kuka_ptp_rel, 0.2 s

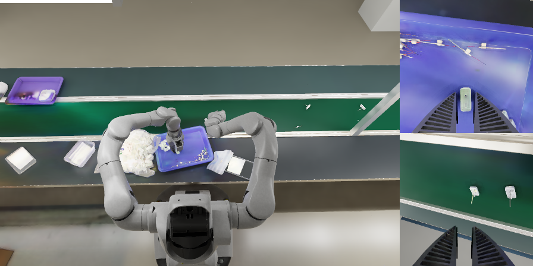R joints 42 -14 -152 -97 -36 -18 48, 729 -178 124, 77 -21 -60, 4 96 -28, 25. L joints -31 23 130 -80 -7 -19 -56, 511 94 22, -2 -1 -100, -35 94 0, 29. Camera -183 -16 1326, 53 -2 -85, -2 -100 1

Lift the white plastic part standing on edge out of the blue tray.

R: GRIP(26.6)
L: PTP_REL {A1 2.06, A2 -1.42, A3 -1.28, A4 8.66, A5 -1.74, A6 -7.44, A7 -2.02}
L: GRIP(30.3)
